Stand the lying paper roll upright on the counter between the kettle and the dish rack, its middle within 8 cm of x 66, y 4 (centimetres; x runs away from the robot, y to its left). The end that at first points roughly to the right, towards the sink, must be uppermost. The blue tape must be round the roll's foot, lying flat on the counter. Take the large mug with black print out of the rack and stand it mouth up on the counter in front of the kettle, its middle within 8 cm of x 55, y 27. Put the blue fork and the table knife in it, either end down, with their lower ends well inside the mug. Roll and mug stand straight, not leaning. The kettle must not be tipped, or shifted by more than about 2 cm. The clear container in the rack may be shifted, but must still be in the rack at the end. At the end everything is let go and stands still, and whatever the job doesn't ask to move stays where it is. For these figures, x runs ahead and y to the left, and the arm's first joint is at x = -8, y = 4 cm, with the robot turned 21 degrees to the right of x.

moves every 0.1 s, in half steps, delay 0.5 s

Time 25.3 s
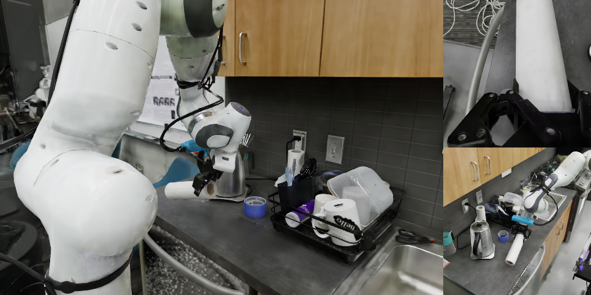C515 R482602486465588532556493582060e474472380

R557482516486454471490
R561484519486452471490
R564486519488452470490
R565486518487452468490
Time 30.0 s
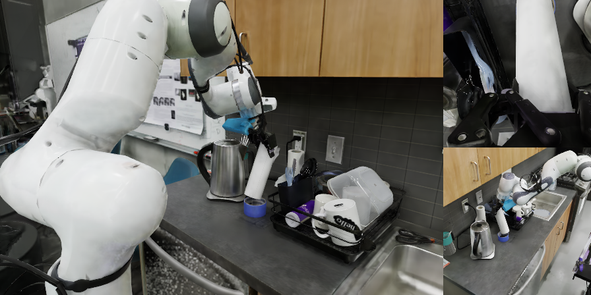C515 R541578508534592518449502586060e476482391

R458512473522502478490
R450512464524502477490
R443514456522500478490
R450510459516500489490
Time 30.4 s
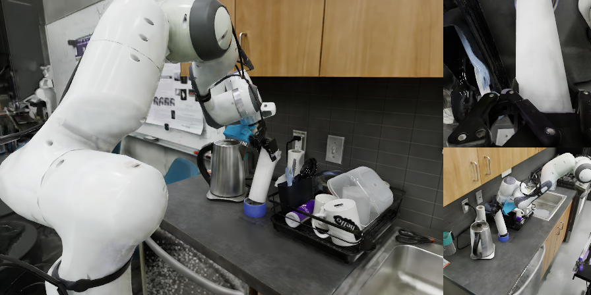C515 R542582510542588522449502586060e475483393

R453514462515500494490
R459516468512500498490
R464518468513500499490
R467518473511500503490
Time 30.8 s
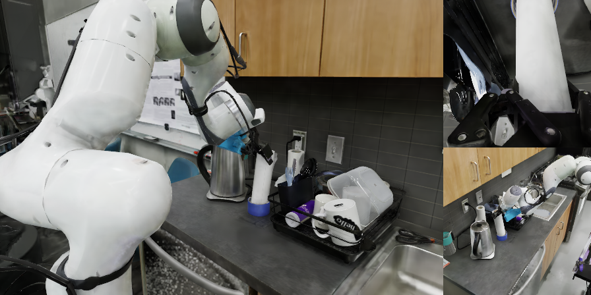C515 R539584510554579529449503586060e470482394

R470520475508500507490
R473520481507500508490
R477524483505500509490
R476528486505498509490
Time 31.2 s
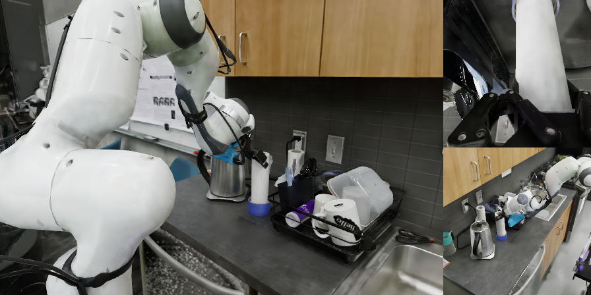C515 R535586507561572533449504586060e464480394

R477532488505498509490
R479528487505498509490
R480524488503498510490
R480518488503498510490
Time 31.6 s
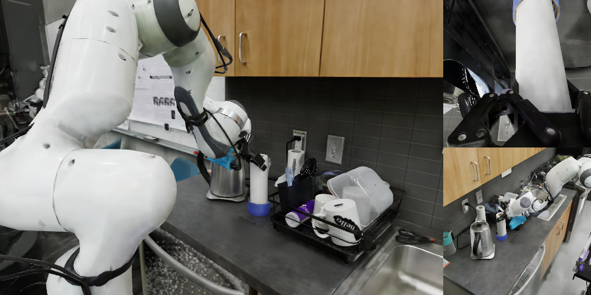C515 R534588505562570534450503586060e462480395

R481514490503498510490
R479514491503498510490
R479514491503498510490
R482512489502500508490
